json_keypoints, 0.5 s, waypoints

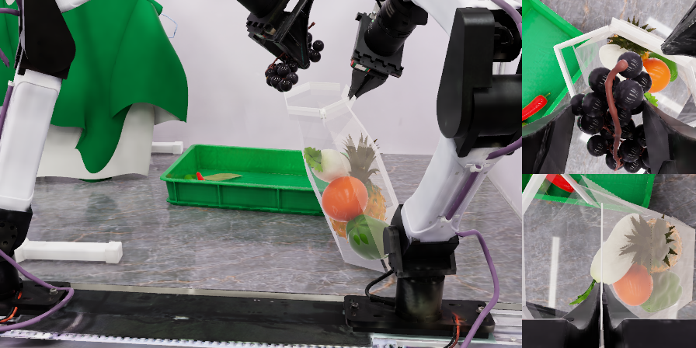R 231 -217 281, 67 31 -67, 9 -94 -34, 1. L 253 -118 333, 41 -67 -62, -85 -53 1, 57. Camera -733 -149 489, 93 8 -35, 9 -100 0
{"right": {"points": [150.3, -254.2, 362.2, 229.7, -206.8, 285.0, 231.7, -226.8, 277.7]}, "left": {"points": [204.0, -37.8, 407.1, 220.5, -138.6, 333.2, 285.8, -97.9, 332.4]}}

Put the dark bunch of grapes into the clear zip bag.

{"right": {"points": [150.4, -253.5, 362.1, 230.3, -207.2, 284.8, 232.1, -225.9, 278.0]}, "left": {"points": [203.0, -77.0, 398.5, 238.8, -166.8, 325.0, 269.1, -146.9, 324.5]}}
